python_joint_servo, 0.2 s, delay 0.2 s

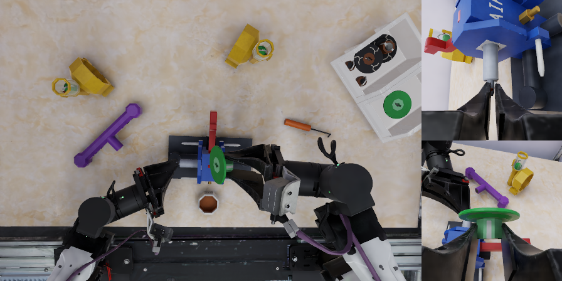R joints 24 82 50 20 -62 -23, 293 -22 235, 7 99 -9, 98 -5 20, 28. L joints -23 81 12 51 46 73, 263 89 93, 32 -92 -23, -55 2 -84, 8. Camera 401 23 783, -11 -3 -99, 0 -100 3
right.servo_j([0.417, 1.426, 0.866, 0.356, -1.078, -0.399])
right.gripper.move(0.028)
left.servo_j([-0.405, 1.413, 0.209, 0.882, 0.804, 1.281])
left.gripper.move(0.008)

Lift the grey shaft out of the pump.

right.gripper.move(0.000)
left.servo_j([-0.197, 1.279, 0.338, 0.344, 1.025, 1.329])
left.gripper.move(0.000)
